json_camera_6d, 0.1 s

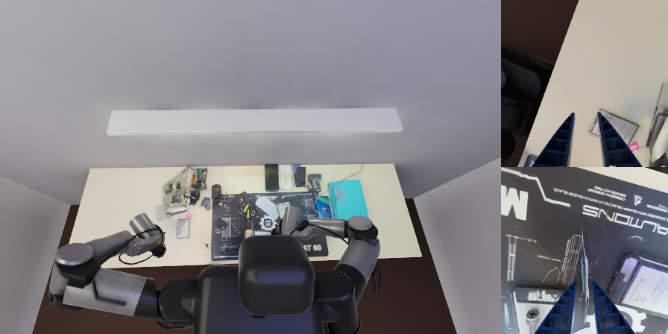R 158 343 1226, -2 42 91, -96 26 -14, 18. L -409 360 1089, -17 48 86, -45 -81 37, 26. Camera 1272, 2 -42 -91
{"right": {"position": [0.158, 0.343, 1.226], "rotation": [0.292, 0.870, -0.397, -0.956, 0.259, -0.136], "gripper": 0.018}, "left": {"position": [-0.409, 0.360, 1.089], "rotation": [-0.877, 0.326, -0.353, -0.450, -0.813, 0.370], "gripper": 0.026}}

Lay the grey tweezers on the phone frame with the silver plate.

{"right": {"position": [0.158, 0.347, 1.228], "rotation": [0.291, 0.869, -0.400, -0.957, 0.257, -0.137], "gripper": 0.018}, "left": {"position": [-0.409, 0.360, 1.089], "rotation": [-0.877, 0.325, -0.352, -0.450, -0.813, 0.370], "gripper": 0.026}}
